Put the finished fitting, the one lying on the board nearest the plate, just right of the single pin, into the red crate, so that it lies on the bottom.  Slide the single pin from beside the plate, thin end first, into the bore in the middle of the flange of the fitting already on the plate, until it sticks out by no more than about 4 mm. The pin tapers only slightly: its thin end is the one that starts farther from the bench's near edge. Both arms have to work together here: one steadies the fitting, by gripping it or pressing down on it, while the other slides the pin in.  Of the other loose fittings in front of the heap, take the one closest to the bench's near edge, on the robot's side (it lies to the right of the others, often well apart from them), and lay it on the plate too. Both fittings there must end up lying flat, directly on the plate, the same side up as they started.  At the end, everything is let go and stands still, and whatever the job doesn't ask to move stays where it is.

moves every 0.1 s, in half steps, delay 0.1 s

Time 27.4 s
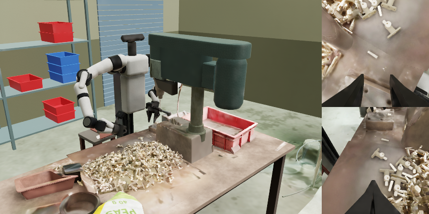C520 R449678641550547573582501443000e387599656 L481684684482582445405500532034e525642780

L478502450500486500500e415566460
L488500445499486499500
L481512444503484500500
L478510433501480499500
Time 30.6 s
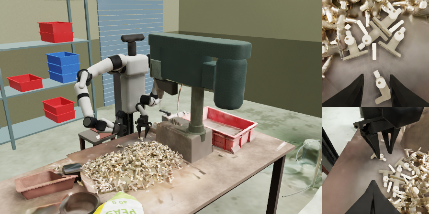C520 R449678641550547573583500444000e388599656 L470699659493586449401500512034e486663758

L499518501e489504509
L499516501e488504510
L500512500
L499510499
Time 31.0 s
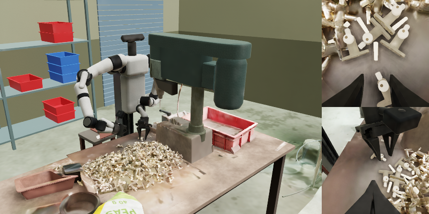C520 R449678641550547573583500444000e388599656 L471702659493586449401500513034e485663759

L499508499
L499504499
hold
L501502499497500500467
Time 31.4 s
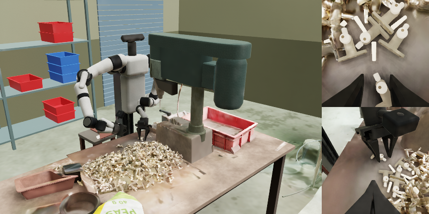C520 R449678641550547573583500444000e388599656 L470703659493586449401499513034e485664759

L500502500497500500467
L501502501500500500481
L502504504501500499489
L503504503501500499489
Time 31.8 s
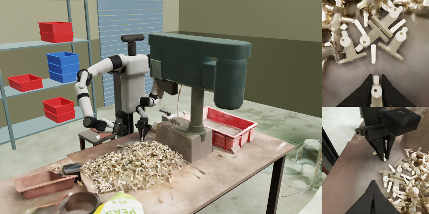C520 R449678641550547573583500444000e388599656 L470702658492585448401499513013e485664760

L503504503501500499489
L500504503
L500504503
L500504503
L500502503
L500502503
L500504503
L500504503
hold
L500476508
L502448513
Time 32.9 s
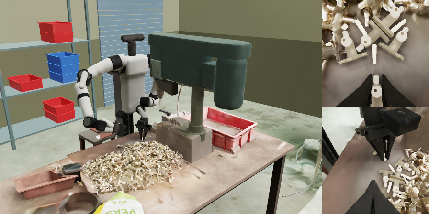C520 R449678641550547573583500444000e388599656 L470702659493586449401500513013e486663760

L511422532492510503490
L518410549483520506490
L525440567483526506490
L522466567486528506490
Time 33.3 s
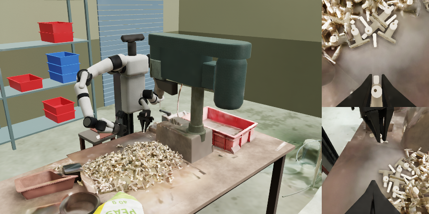C520 R449678641550547573583500444000e388599656 L473690668487583446402498521012e493662767

L514476556487524505490
L519470553486524503490
L518466554485526508490e640392567
L522472556486524506490e651366552
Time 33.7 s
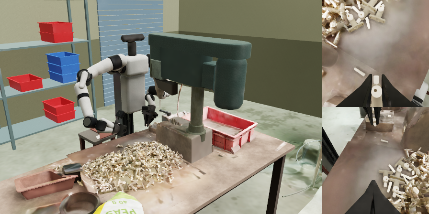C520 R449678641550547573583500444000e388599656 L475687680474578443407496538012e511652783

L543470556487522502490e639336544
L549470559490522499490
L545468555490524499490
L540464548490524502490
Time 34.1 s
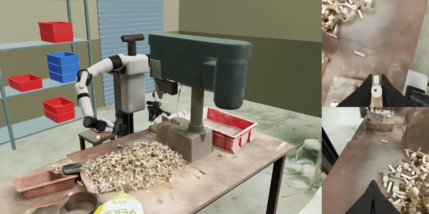C520 R449678641550547573583500444000e388599656 L482683692463573443415497552012e534624793

L546462545493524502490
L550462543493524499490
L529472527494514500490e503414511
L535474521497512497490e499424504
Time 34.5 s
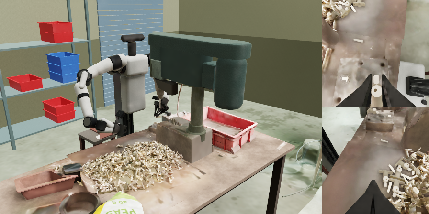C520 R449678641550547573583500444000e388599656 L491679703453571448424498565012e538601800

L546466518497518497490
L565458521496520496490
L539476517499512499490
L536476514501510499490
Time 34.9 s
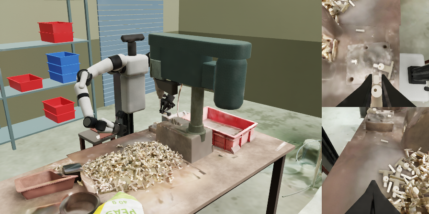C520 R449678641550547573583500444000e388599656 L501675709450573453431500573012e537587802

L540468513500516500490e489454500
L563464517501516496490e486448501
L543472504498510496490
L537466493496512499490
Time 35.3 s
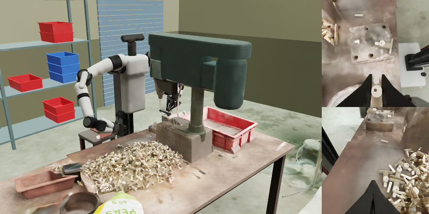C520 R449678641550547573583500444000e388599656 L512673714449577461438499578012e534579803

L543470504500516500490
L563472509501516496490
L535474500498510496490
L535476492500510497490
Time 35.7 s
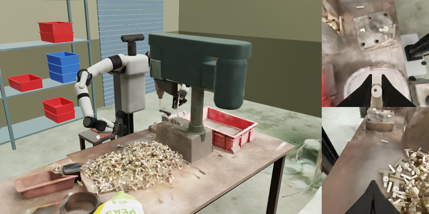C520 R449678641550547573583500444000e388599656 L522669716448579467445499584012e534576803

L545476490501514499490
L567472486500514494490
L532478483497510497490
L529482475499510499490
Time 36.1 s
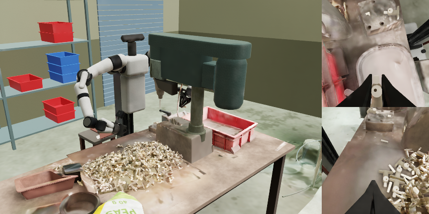C520 R449678641550547573583500444000e388599656 L535667717450582473450499587012e535576802

L540484469500512497490
L561480461498512493490
L527484471497510497490
L525490464498510496490
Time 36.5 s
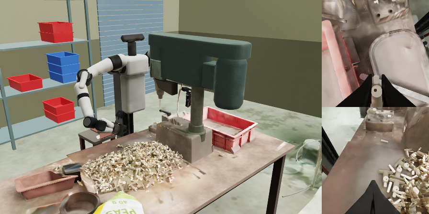C520 R449678641550547573583500444000e388599656 L545665714452585477454498589012e538580798

L537492458501510496490
L553490446501510493490
L524492459498508496490e514514464
L521494457498506496490e514514461
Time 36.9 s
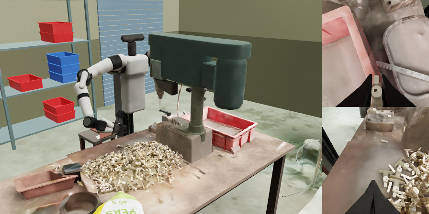C520 R449678641550547573583500444000e388599656 L555665708455587481458498591012e542584793

L533492446498508496490
L551488433497508492490
L519492453498508496490
L515504454500508497490
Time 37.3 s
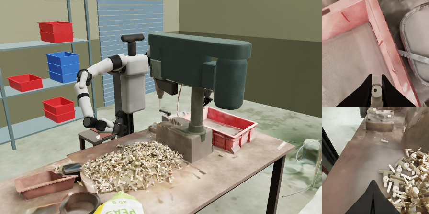C520 R449678641550547573583500444000e388599656 L565665701459590483459498591012e545589785

L532508448500508494490
L544512437498508493490
L514506453497508497490
L500528465497508500490
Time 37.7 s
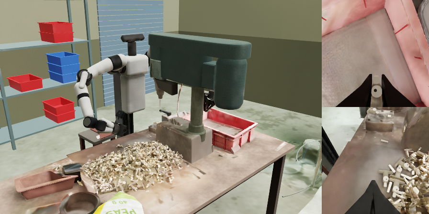C520 R449678641550547573583500444000e388599656 L574667694464592486460499592012e546595776

L503550470499508499490
L509570470
L492540471496506502490
L483538477496506502490e496516472
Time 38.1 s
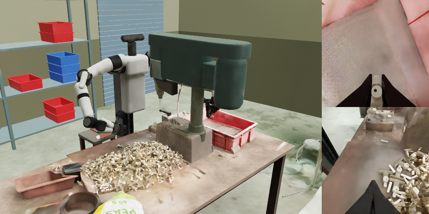C520 R449678641550547573583500444000e388599656 L578677691465593487461498592012e547601769

L485552481496506502490e495520470
L491560481
L485538475494504500490
L484536479494504500490
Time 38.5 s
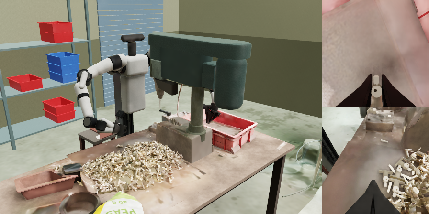C520 R449678641550547573583500444000e388599656 L578687691465593488462497592012e546606764

L489532482494504500490
L491528481494504500490
L485524481496504502490
L485516478493504502490
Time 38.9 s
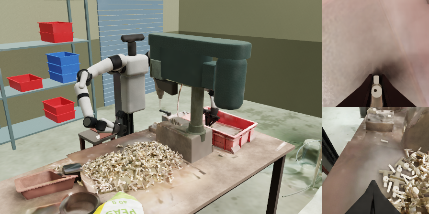C520 R449678641550547573583500444000e388599656 L578695692466593489462497592012e545610762

L489510479493504502490
L491508481494504500490
L491508481496504502490
L488508478494504500490
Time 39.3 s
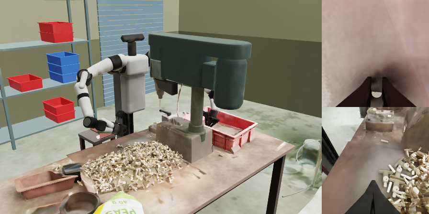C520 R449678641550547573583500444000e388599656 L578698691466593488462497592012e544612760

L488508481494504500490
L488504481494504500490
L488498481496504502490
L492492479493504502490
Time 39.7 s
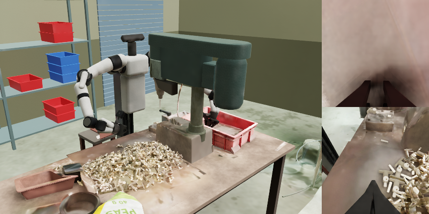C520 R449678641550547573583500444000e388599656 L577701691466593489462497592012e544614759

L494490480494504500490
L491492483496504502490
L491494483
L492494485
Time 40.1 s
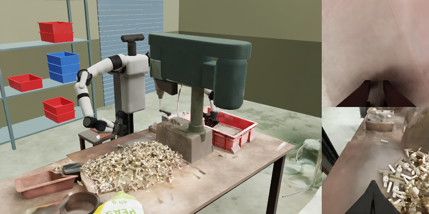C520 R449678641550547573583500444000e388599656 L577701690465593487462498593012e544614758

L497496492
hold
hold
hold
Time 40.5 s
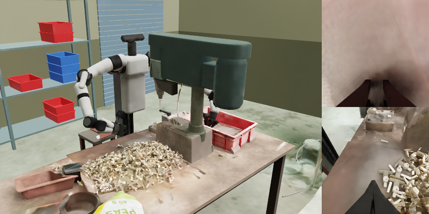C520 R449678641550547573583500444000e388599656 L576700689464593487463499593012e543614758

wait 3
L497500500500500500516
L499500501500500500516
L500500500500500500514
hold
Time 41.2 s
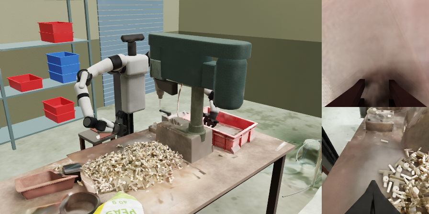C520 R449678641550547573583500444000e388599656 L576700689464592486463500593026e543614758

hold
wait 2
L500470500
L500442500
L504402498
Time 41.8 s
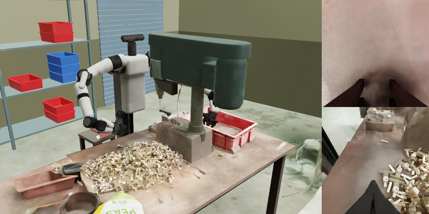C520 R449678641550547573583500444000e388599656 L574699689463592488464498593027e544612759

L515376498
L505370507498502496500
L494378516500506497500
L476414532501514496491
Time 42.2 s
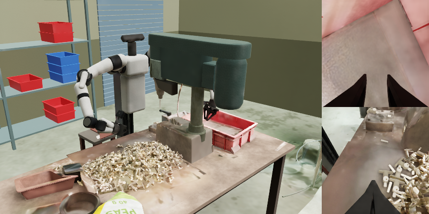C520 R449678641550547573583500444000e388599656 L574676689464592487466500594027e546600768

L466442542500518494491
L454460547500522494495
L472480531500512497500
L470490529499514499500
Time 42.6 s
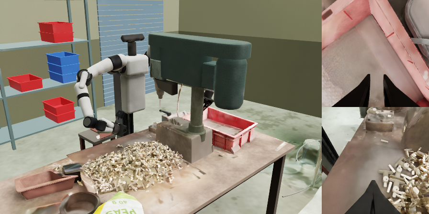C520 R449678641550547573583500444000e388599656 L567666697466594494478499598017e546590777

L458492537497520497500
L442494548498526496500e486458536
L448496547498526493500e484460535
L452492543498528490500
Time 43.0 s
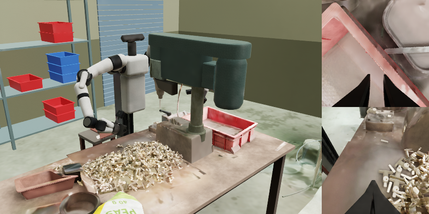C520 R449678641550547573583500444000e388599656 L557666705466594498492499600017e544585783

L452492537497526492500
L443500538498526493500
L439506536498528493500
L442504528495526493500
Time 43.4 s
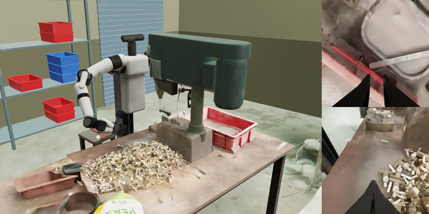C520 R449678641550547573583500444000e388599656 L546665713471596504511499599017e541580789

L441506519495526493500
L437510515495526490500
L435510511495526493500
L436512504494524492500
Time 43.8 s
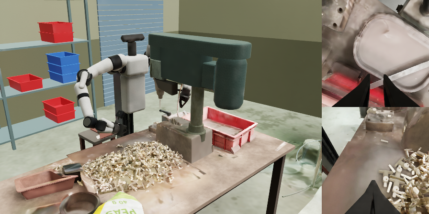C520 R449678641550547573583500444000e388599656 L533667718477597507531501595017e539577792

L439516498494524489500
L428518496494524492500
L432520489494524492500
L430520482493524493500
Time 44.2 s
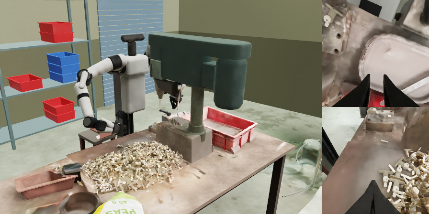C520 R449678641550547573583500444000e388599656 L521671719485599508546500589017e539578792

L427522479493524493500
L447516487496516496500e507508471
L447516484494516495500e507506466
L448516474491518489500
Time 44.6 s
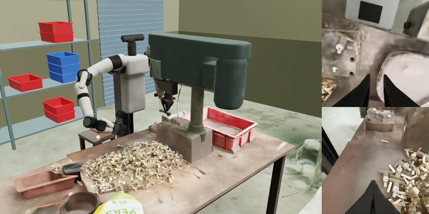C520 R449678641550547573583500444000e388599656 L508675717489599507558500581017e541582787

L432518467490524491500
L443512482494518497500
L452514475494514495500
L450518465493512490500e507524436
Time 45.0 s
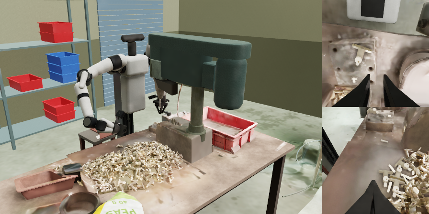C520 R449678641550547573583500444000e388599656 L499678712497600502568501573017e543587779

L432522459491518492500e505532418
L456514468493514493500
L471508452490508491500
L469516445490506488500
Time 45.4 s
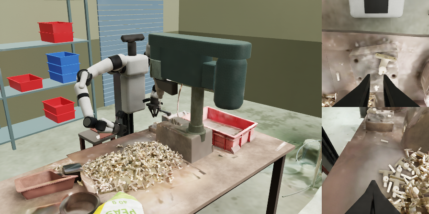C520 R449678641550547573583500444000e388599656 L489682706501600497574501567017e543593768

L456518435488508489500
L460512461493506496500e491522442
L470512456491504495500e488518445
L472514444488504492500
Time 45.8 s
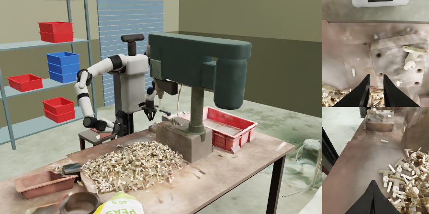C520 R449678641550547573583500444000e388599656 L483685696508599492577500564017e542599756

L466512431487504491500
L468508452491504495500
L486518465494502497500
L500526473
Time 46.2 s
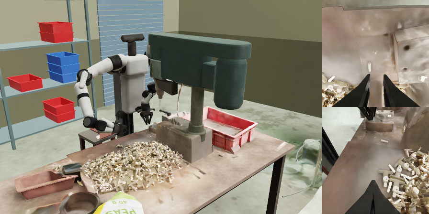C520 R449678641550547573583500444000e388599656 L478687686513598485579499562017e539604746

L503528476497498497500
L495520479
L492514482
L498514485496502502500
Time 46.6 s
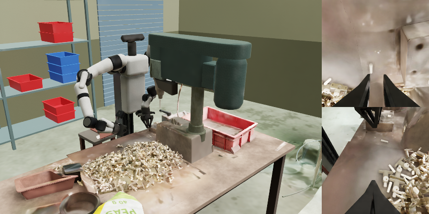C520 R449678641550547573583500444000e388599656 L479692683515598484578498563017e537607744

L498512485
L497512486
L495512487
L495510487
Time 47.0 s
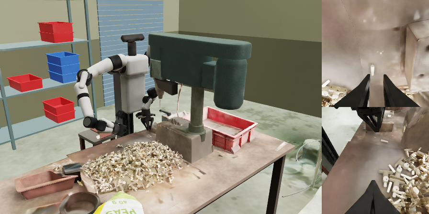C520 R449678641550547573583500444000e388599656 L480695681515597483578499563017e536608743

L495506490
L497502494
L496498496
L496498496
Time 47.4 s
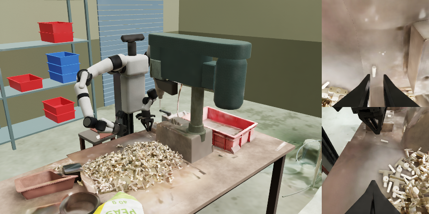C520 R449678641550547573583500444000e388599656 L480696680515597483578499563017e536609742

L496498496
L496498496
L496498496
hold
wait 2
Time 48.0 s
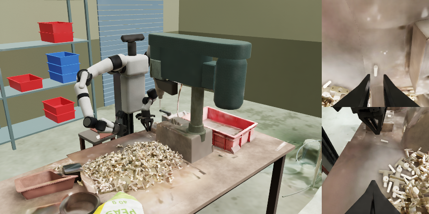C520 R449678641550547573583500444000e388599656 L480696679515597482578500562017e536609742

hold
L501506499
L504510496
L506512497
L507510495
L504512496
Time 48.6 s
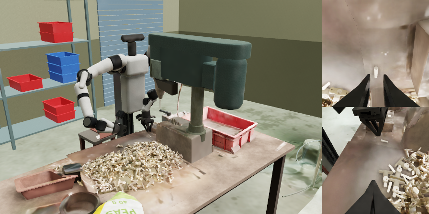C520 R449678641550547573583500444000e388599656 L480697679514597482578500562017e536610742

L506510497
L504512496
L505514494
L506512497500500497500
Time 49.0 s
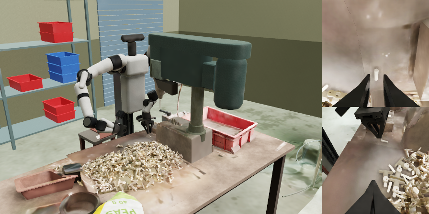C520 R449678641550547573583500444000e388599656 L481700678514597482578500562017e535611741

L504510498
L504512498
L506514500
L503512500
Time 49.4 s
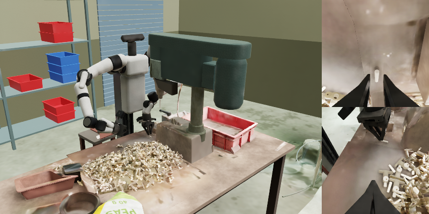C520 R449678641550547573583500444000e388599656 L481701676515597481578500562017e535612741

L501512501
L501512501
L503514503
L501514501
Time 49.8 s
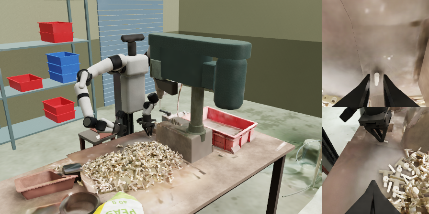C520 R449678641550547573583500444000e388599656 L482703676515597481578500562017e534613741

L503514503
L501512501
L500500500
hold
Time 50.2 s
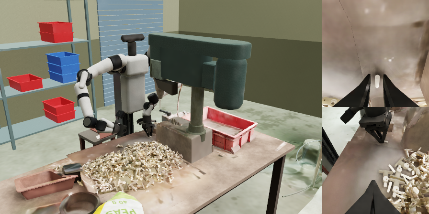C520 R449678641550547573583500444000e388599656 L482704676515597481579500562017e534613740

L500500503
L502498504
L502498504
L503498506
L498500509
L495502512
L498502509500500500483
L502502507500500500483
L504500504500498500495
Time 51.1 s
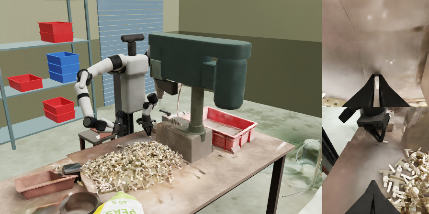C520 R449678641550547573583500444000e388599656 L481704676515597481579500561005e534613740

L504500504
L503500503
hold
hold
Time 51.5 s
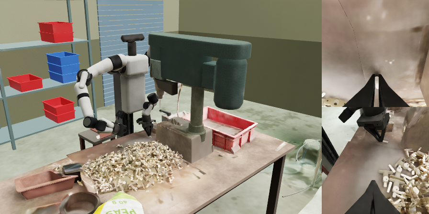C520 R449678641550547573583500444000e388599656 L481703676515597481579500561005e534613741

hold
R516502521 L498472509
R531504543499496501500 L491444513
R541506559499494501500 L494432527501502499496
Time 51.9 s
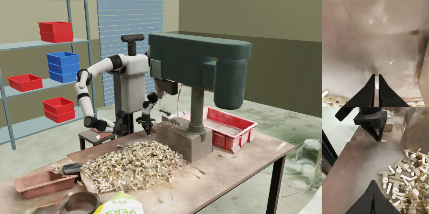C520 R451678643550547573583500444000e388598656 L479700678513597480579501561005e535612742

R542504555499494501500 L503438538504502498496
R542504555 L509442546506500500496
R527502533 L507466531
R525500534499496499500 L513490542506500500496
